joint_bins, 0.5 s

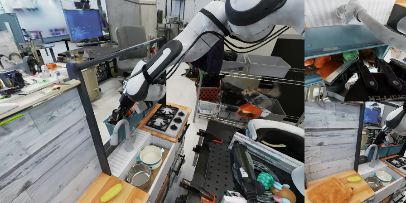R joints -28 62 27 -92 -2 170 -19, 764 -11 161, 41 29 -87, -10 96 27, 31. Camera 306 434 644, 41 -75 -52, -88 -48 0

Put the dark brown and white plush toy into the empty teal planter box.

128 128 128 128 128 128 128 0
